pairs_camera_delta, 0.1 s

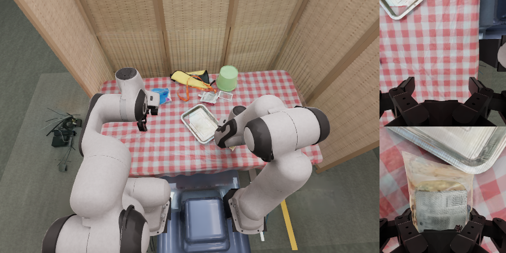R 242 80 1199, 3 46 89, 43 -81 41, 74. L -207 -24 943, 0 46 89, 0 89 -46, 85. Camera 1132, -1 -46 -89

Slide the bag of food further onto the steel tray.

R: position x=-7 y=-14 z=-45 rotation rx=+0.0 ry=-0.8 rz=+1.7 grip=+1
